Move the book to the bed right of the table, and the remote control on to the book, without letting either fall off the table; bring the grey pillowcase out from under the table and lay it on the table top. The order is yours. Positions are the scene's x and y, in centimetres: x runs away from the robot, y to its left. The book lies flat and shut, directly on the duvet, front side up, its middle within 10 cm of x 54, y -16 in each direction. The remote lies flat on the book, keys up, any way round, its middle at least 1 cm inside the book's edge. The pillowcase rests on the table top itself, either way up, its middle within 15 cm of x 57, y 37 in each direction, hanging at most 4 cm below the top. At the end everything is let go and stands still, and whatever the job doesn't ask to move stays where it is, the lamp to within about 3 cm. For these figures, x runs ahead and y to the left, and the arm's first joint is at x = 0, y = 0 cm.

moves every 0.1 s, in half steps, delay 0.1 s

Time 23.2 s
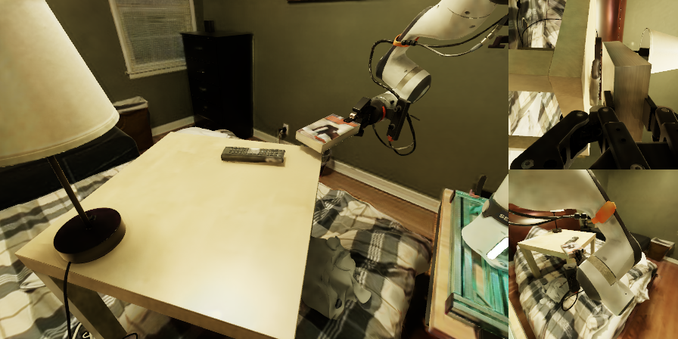C535 R569586429420504440498400496030e633493394

R541482584494496500490
R541484580494496500490
R539496580494494500490
R535506577494494500490
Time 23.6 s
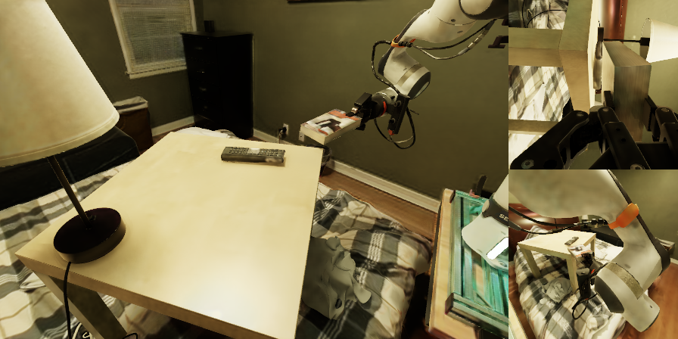C535 R575587442418505442497400496030e630498401

R531512573494494502490
R523528567496498498490
R518540563500500496490
R512544557502502494490
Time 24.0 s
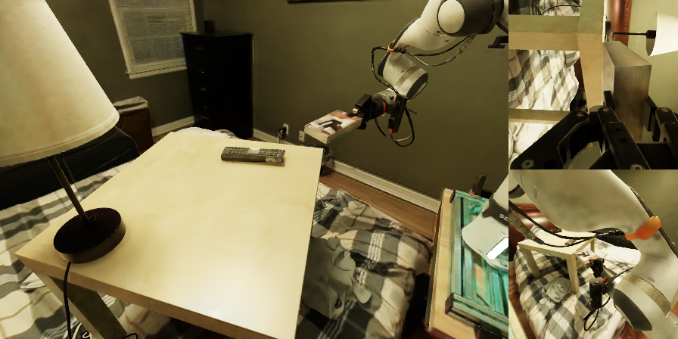C535 R580595452418508443493400496030e627505409

R504552550504504496490
R496560544506506494490
R492564538506508494490
R491570534506508494490
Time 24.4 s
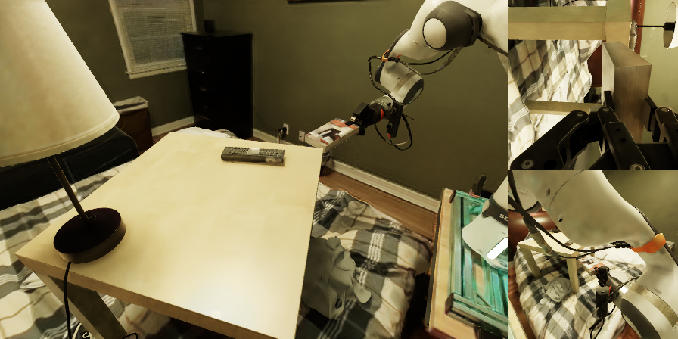C535 R581607458417514445487401494030e624512414

R489572530506508496490
R489568528506508496490
R487570527506508496490
R487570529508510496490
